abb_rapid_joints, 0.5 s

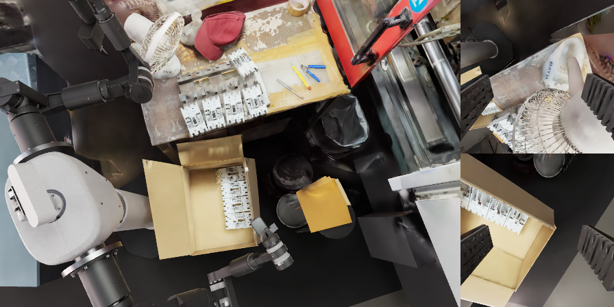R joints -61 74 95 -107 19 135 -4, 498 -401 27, 3 2 -100, 8 -100 -2, 80. L joints -2 107 -119 -99 110 151 -44, 341 501 292, -1 -2 -100, 65 76 -2, 80. Camera 413 -279 1342, 10 17 -98, 86 -51 0
T_ROB_R: MoveAbsJ [-61.1,73.9,95.4,-107.4,18.5,135.3,-3.6], vmax, fine, tool0;
T_ROB_R: g_MoveTo 80.0;
T_ROB_L: MoveAbsJ [-2.1,106.9,-118.9,-98.5,110.4,150.8,-44.1], vmax, fine, tool0;
T_ROB_L: g_MoveTo 80.0;

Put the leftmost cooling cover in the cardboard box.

T_ROB_R: MoveAbsJ [-46.0,85.8,72.2,-95.8,27.4,121.4,-5.2], vmax, fine, tool0;
